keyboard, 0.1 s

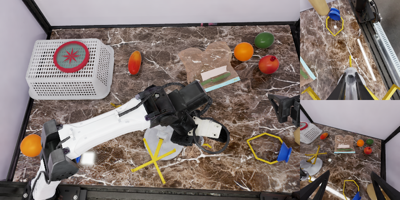R 316 556 260, -24 58 77, 95 0 30, 95. L 96 690 178, 49 85 -20, -35 -2 -94, 21. Camera 850, -7 91 41, 100 7 0

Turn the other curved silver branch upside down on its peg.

L> r6 x21
